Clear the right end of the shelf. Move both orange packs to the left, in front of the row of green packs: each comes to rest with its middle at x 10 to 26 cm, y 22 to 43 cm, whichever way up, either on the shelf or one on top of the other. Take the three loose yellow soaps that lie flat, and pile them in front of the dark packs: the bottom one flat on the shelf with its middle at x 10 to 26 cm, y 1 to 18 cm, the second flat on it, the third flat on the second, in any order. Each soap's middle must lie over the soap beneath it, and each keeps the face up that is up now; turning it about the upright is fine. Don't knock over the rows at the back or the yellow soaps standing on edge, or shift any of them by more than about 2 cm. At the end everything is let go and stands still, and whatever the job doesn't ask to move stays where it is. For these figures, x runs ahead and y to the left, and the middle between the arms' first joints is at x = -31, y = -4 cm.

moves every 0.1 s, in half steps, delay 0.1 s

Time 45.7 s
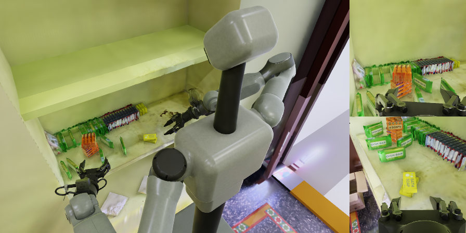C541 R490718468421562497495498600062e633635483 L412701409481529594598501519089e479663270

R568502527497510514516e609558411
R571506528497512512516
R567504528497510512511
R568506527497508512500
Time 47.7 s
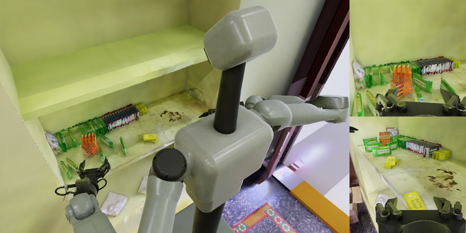C541 R536721488409541499498498600077e669652433 L412701409481529594598501519089e479663270

R516508506499500503500
R511504504
R506504504
hold
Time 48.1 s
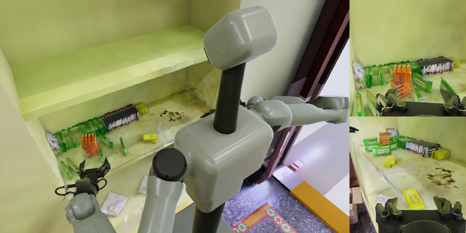C541 R539722488409540499498499600077e669652433 L412701409481529594598501519089e479663270

hold
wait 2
R486508497499498498500
R473518494
R458528494501496497500
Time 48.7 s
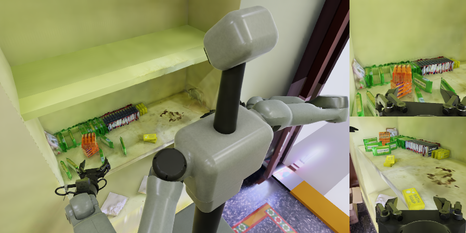C541 R537724488409541499498499600077e668651437 L412701409481529594598501519089e479663270

R451534493
R453530492499496498484
R459528492499496498484
R476514495502496499460
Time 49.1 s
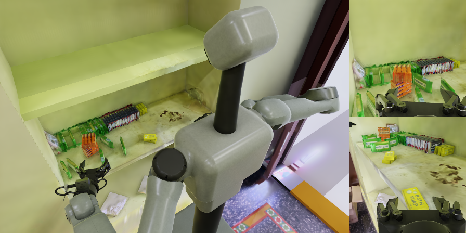C541 R528730488409542498497499600065e664649447 L412701409481529594598501519089e479663270

R491506495499498498460
R498500501500500500460
R498498501500500500463
R498498501500500500463
